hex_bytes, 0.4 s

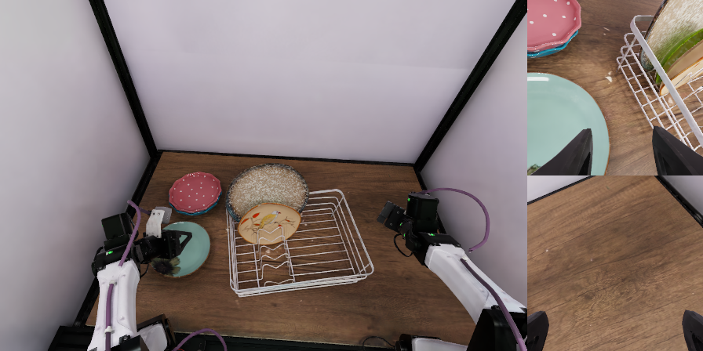R 437 706 475, 27 63 73, 88 14 -45, 88. L -214 702 400, 54 54 65, 83 -45 -32, 39. Camera 859, 2 74 67, 100 -2 0

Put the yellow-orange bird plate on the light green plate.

8008008008008008000008F9A1C8F97EB7DDB8B8B0
